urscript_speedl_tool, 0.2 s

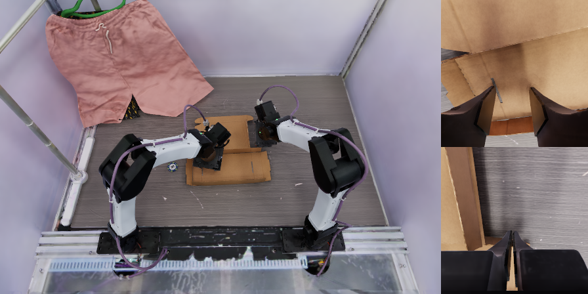R 144 912 536, -10 88 47, 100 8 5, 0. L -57 926 446, 4 94 35, 98 2 -18, 49. Camera 944, -1 87 50, 100 1 0

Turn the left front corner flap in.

speedl(in_tool([-0.081, -0.022, -0.017, -0.01, -0.03, -0.01]), a=5) # right
rq_move(255) # right
speedl(in_tool([0.000, 0.000, 0.000, 0.00, 0.00, 0.00]), a=5) # left
rq_move(114) # left
